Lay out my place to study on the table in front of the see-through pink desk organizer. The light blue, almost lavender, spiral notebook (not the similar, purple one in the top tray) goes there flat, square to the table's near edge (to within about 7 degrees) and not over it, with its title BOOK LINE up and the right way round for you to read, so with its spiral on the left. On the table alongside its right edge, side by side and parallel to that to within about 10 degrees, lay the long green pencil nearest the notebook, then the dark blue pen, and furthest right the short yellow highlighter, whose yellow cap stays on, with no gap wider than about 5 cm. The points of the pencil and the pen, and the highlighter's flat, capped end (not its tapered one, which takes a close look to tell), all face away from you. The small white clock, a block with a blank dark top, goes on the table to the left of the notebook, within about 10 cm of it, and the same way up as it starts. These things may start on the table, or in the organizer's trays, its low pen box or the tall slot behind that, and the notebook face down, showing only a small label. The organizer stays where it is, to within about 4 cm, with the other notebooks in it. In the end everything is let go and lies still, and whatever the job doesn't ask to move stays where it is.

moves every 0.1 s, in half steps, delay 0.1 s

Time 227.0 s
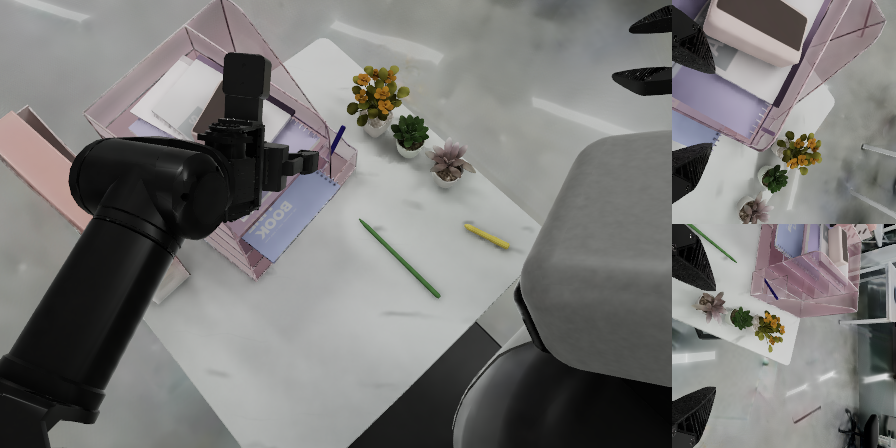C567 R601654382427558536544500590092e654666301 L477671353516579560598495481071e450603239

L394440549506520505516
L395450550505516504512
L422468538503510502511
L445480526502506504507
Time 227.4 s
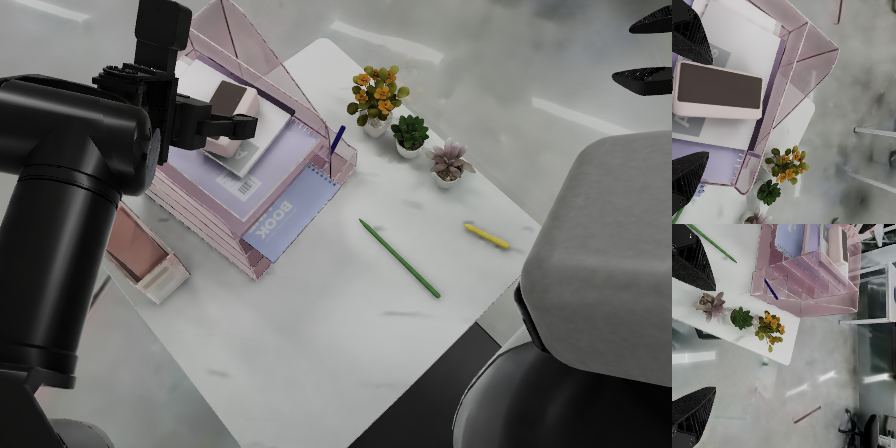C567 R601654382427558536544500590092e654666301 L457660362523577560594499466086e452597244

L476490512
L489494504
L497496500
L497496500
